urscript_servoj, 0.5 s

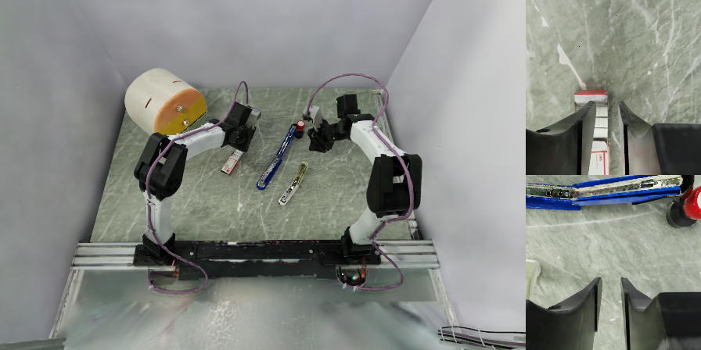R joints 5 97 70 -37 -37 -51, 367 -197 110, 31 62 -72, 90 -44 0, 19. L joints -33 116 81 -20 -3 -4, 409 51 44, 51 -27 -82, -47 -88 0, 21. Camera -185 -7 936, 46 -1 -89, -1 -100 1
servoj([0.0788, 1.6871, 1.2167, -0.6530, -0.6372, -0.8891]) # right
rq_move(198) # right
servoj([-0.5844, 2.0230, 1.4148, -0.3574, -0.0556, -0.0655]) # left
rq_move(194) # left

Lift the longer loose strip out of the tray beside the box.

rq_move(200) # right
servoj([-0.5696, 2.0457, 1.4307, -0.3585, -0.0568, -0.0585]) # left
rq_move(193) # left
